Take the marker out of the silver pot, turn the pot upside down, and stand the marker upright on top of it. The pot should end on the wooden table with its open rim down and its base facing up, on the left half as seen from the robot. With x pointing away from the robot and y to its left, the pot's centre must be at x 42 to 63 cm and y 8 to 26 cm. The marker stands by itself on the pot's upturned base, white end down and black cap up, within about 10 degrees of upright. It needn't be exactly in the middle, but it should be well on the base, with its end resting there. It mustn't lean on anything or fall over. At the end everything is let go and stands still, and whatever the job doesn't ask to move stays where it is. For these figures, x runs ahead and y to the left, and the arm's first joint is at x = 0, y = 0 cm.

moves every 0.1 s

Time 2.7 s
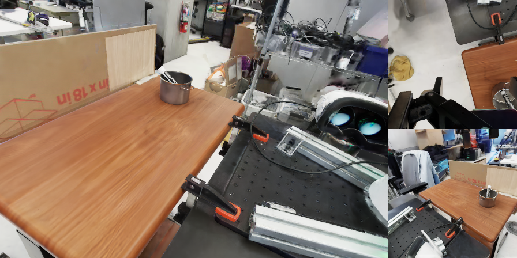C534 R547498396520597513434524429087e614403303

R492507502499497501466
R484514504498495501466
R473523506497491502469
R464530508496489503479
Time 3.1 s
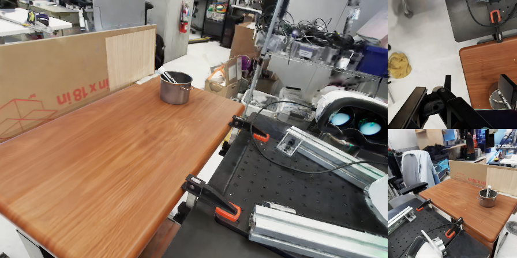C534 R543502396519597514437523426060e611403305

R461532509496488503489
R460532511496487503500
R459531512495487503500
R459529513495487503500
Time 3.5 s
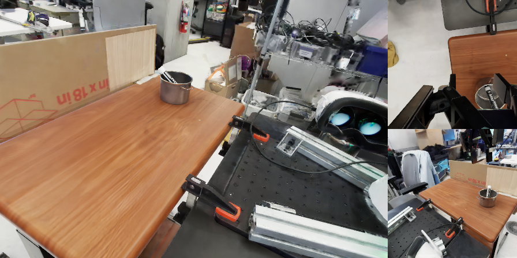C534 R533512398515598512445519418053e603403312

R459529514495487503500
R458530515496487504500
R459529514496488504500
R459530514496488503500
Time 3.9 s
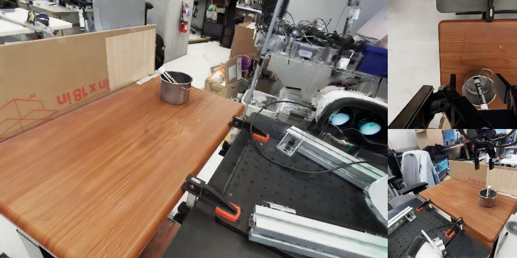C534 R522521400511599510455514412053e594404320

R459530514496487503500
R459530515496487503500
R458531515496487503500
R457531515496487504500
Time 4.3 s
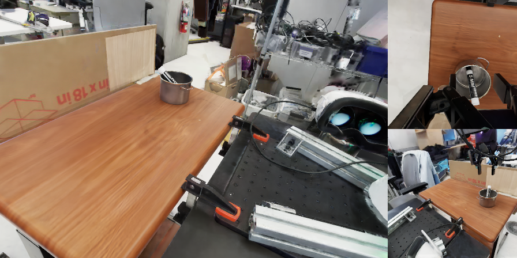C534 R513529402508599508464510407053e585407326

R457530514496487504500
R456531513496487504500
R458529513496488503500
R461526512496489503500
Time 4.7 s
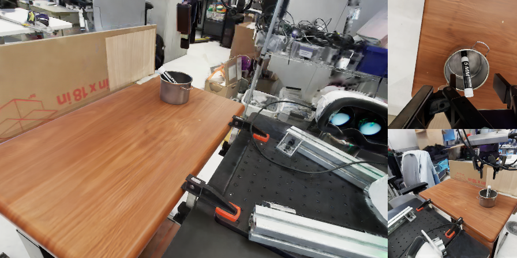C534 R501539405504600504476505403053e575412334

R469520512497491503500
R473517511498492503500
R477513511498493503500
R480511509498494503500
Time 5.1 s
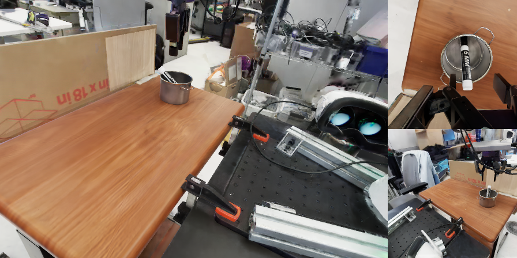C534 R495545406503600502483503402053e569417338

R482509509499495503500
R485507508499495503500
R487506507499496503500
R487505506499496503500
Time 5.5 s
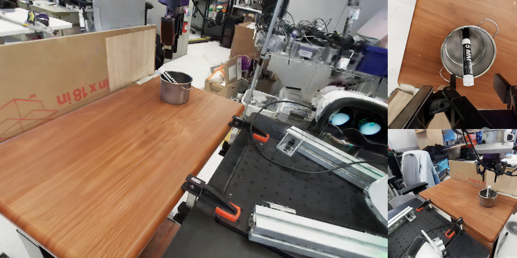C534 R491547407502600502486502401053e567419340

R488505507499496503500
R488505506499496502500
R490504506499497502500
R492502505499498502500
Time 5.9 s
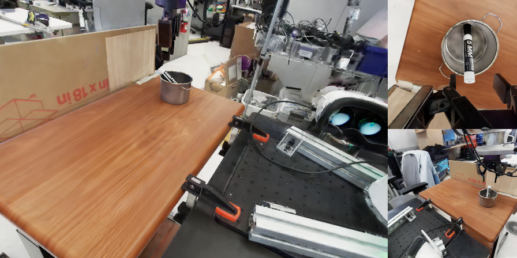C534 R490549408502600501489502401053e565420341

R494501505
R495499504
R495499504
R495499503
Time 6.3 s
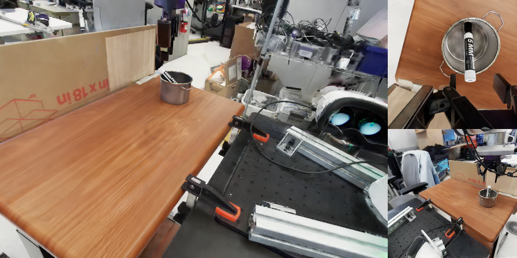C534 R489549408501600501489501401053e565421342

R496499503
R498500502
hold
hold
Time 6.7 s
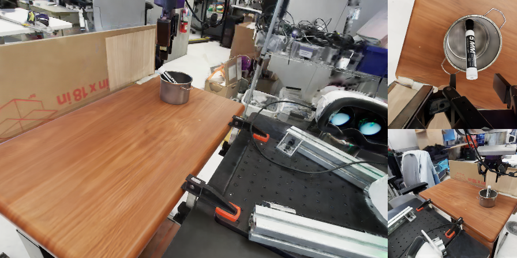C534 R488549409500600501490501401053e565421342

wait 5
R501507500500502500500
R501513499500504500500
R502519499500504500500
R503522499500504500500
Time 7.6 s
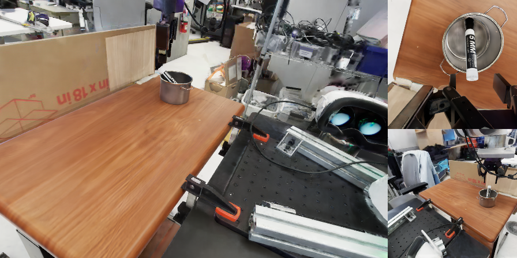C534 R488552409500600500489500401053e564422343

R503520499500504500500
R503517499500504499500
R503513499501503499500
R502510499501503499500
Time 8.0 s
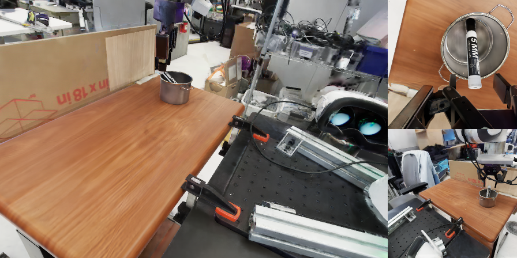C534 R488557409500600500489500401053e562424345

R502509499501503500500
R502507499501503500500
R502507499501503499500
R503506498500503499500
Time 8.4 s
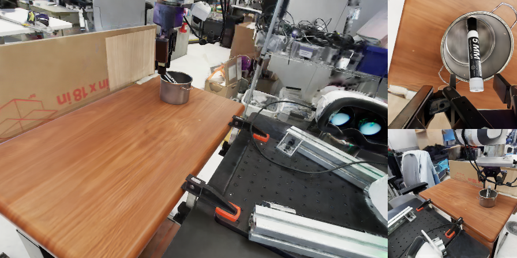C534 R488560409500600500489500401053e561425346

R503504498500503499500
R502502499501503499500
R501501500501503500500
R501500500501503500500
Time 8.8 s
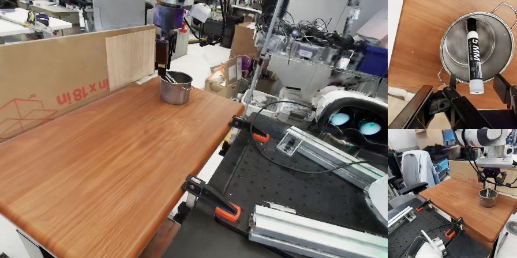C534 R488560409500600500488500401053e561426346

R502501499
R502501499
R502501499
R502500499
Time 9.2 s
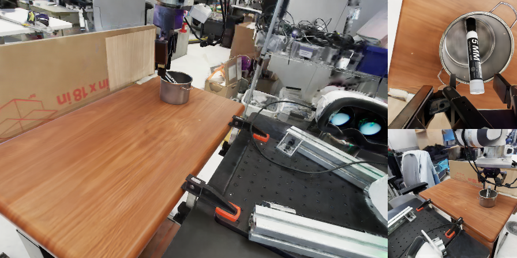C534 R488560409500600500486500401053e561426346

R502500499
hold
hold
hold
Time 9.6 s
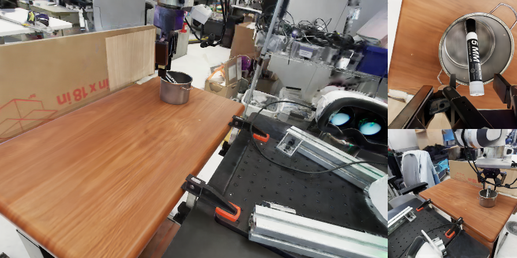C534 R488561408500600500486500401053e561426346

hold
hold
hold
hold
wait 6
